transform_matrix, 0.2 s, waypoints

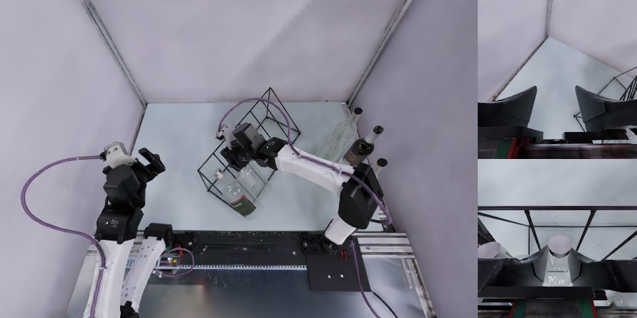R 283 52 159, 39 59 -70, 83 -56 -1, 41. L 217 343 264, 92 30 -25, 36 -90 25, 86. Camera -121 11 856, 51 3 -86, 1 -100 -2
right matrix: 0.396 0.831 0.391 0.283 0.582 -0.556 0.593 0.052 0.710 -0.008 -0.704 0.159; gripper: 0.041
left matrix: 0.147 0.363 0.920 0.217 0.320 -0.898 0.303 0.343 0.936 0.250 -0.248 0.264; gripper: 0.086

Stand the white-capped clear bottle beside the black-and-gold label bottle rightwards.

right matrix: 0.397 0.827 0.398 0.284 0.575 -0.562 0.595 0.051 0.716 -0.007 -0.698 0.158
left matrix: 0.146 0.363 0.921 0.217 0.320 -0.898 0.303 0.343 0.936 0.250 -0.247 0.264
